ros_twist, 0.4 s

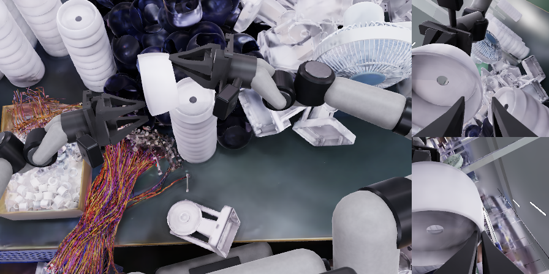R 411 20 505, 37 92 12, 34 -25 91, 4. L 367 102 428, -2 -100 -1, -56 2 -83, 28. Camera 25 69 1147, 35 -9 -93, -26 -97 0

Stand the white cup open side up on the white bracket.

right_twist: {linear: {x: 0.000, y: 0.000, z: 0.000}, angular: {x: 0.00, y: 0.00, z: 0.00}}
right_gripper: {position: 0.000}
left_twist: {linear: {x: -0.003, y: -0.051, z: -0.004}, angular: {x: 0.00, y: 0.00, z: 0.00}}
left_gripper: {position: 0.025}
